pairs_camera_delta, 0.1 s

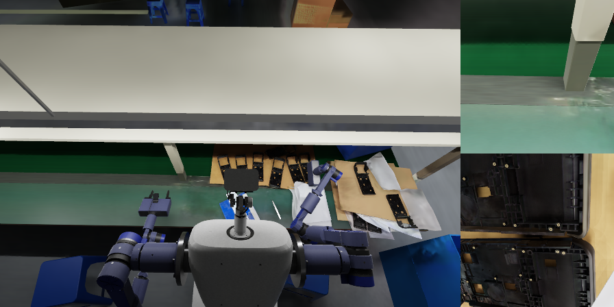R 516 154 1485, 1 28 96, -2 96 -28, 82. L -397 223 1274, 0 -59 80, 100 0 0, 82. Camera 1398, 0 -52 -85

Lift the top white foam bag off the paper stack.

R: position x=-1 y=+11 z=-7 rotation rx=+0.0 ry=-0.1 rz=-0.5 | L: position x=+0 y=+0 z=+0
